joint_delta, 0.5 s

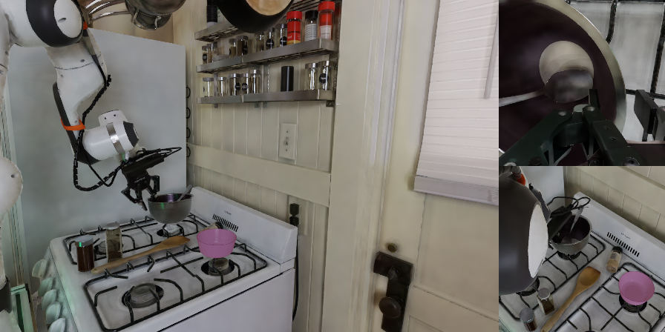R joints 31 15 10 -128 -37 148 -21, 462 358 128, 32 -8 -94, -95 -4 -31, 36. Camera 77 -646 463, 64 75 -18, 76 -64 2

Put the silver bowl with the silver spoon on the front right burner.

R500500500500500500500464
